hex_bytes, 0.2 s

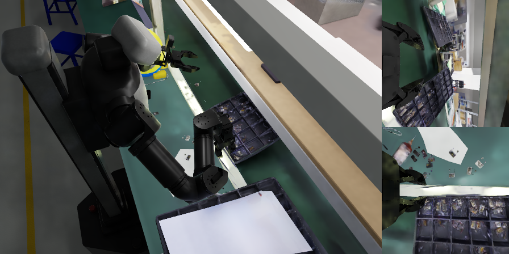R 164 1093 714, 15 99 7, 90 -16 41, 38. L 49 950 1216, 96 26 9, 9 2 -100, 92. Camera 1175, 0 78 63, 100 0 0

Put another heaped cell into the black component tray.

60463382A8957FA864960800800800800800800000
